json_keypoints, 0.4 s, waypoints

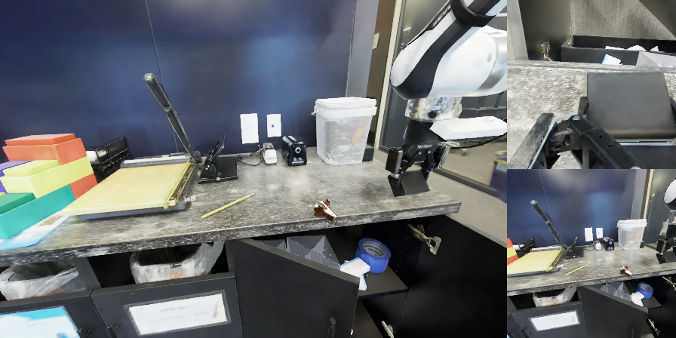R 736 -91 69, 3 2 -100, -13 99 2, 73. Camera 267 319 329, 93 -1 -37, -4 -100 -6
{"arm": {"points": [732.7, -93.4, 188.7, 742.4, -136.6, 67.9, 730.6, -44.5, 69.7]}}

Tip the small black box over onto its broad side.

{"arm": {"points": [758.0, -98.5, 158.7, 757.9, -125.7, 39.0, 750.4, -73.9, 38.6]}}
